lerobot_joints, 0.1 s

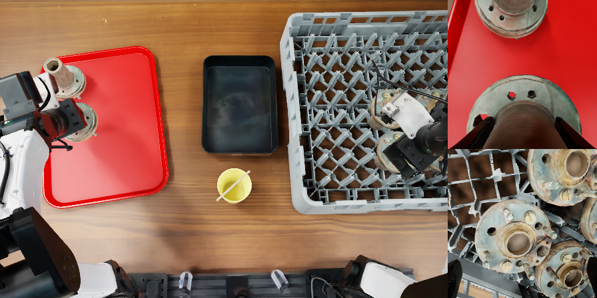R joints -22 79 68 -61 1 -61, 276 -358 186, 28 -11 -95, 60 -76 26, 95. L joints 22 93 61 -30 8 -5, 374 364 122, 50 3 -87, 35 -92 17, 46. Camera 42 30 909, 30 -1 -95, -3 -100 0
{"right_j1.pos": -21.7, "right_j2.pos": 79.2, "right_j3.pos": 68.1, "right_j4.pos": -60.9, "right_j5.pos": 0.8, "right_j6.pos": -61.0, "right_grip.pos": 100, "left_j1.pos": 22.4, "left_j2.pos": 93.3, "left_j3.pos": 61.4, "left_j4.pos": -30.1, "left_j5.pos": 8.1, "left_j6.pos": -4.7, "left_grip.pos": 48}

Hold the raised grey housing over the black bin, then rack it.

{"right_j1.pos": -20.7, "right_j2.pos": 77.1, "right_j3.pos": 67.9, "right_j4.pos": -60.4, "right_j5.pos": -3.9, "right_j6.pos": -54.0, "right_grip.pos": 100, "left_j1.pos": 20.8, "left_j2.pos": 89.1, "left_j3.pos": 63.9, "left_j4.pos": -34.1, "left_j5.pos": 16.7, "left_j6.pos": -8.3, "left_grip.pos": 0}
